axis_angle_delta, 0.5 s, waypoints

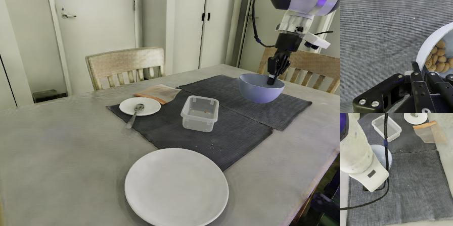R 487 -253 92, 3 18 -98, 7 98 18, 6. Camera 192 511 323, 66 -59 -47, -65 -76 5

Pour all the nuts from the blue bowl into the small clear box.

position: 1.5 4.3 3.0; rotation: -0.40 0.87 -0.30 1.4; gripper: 0.0
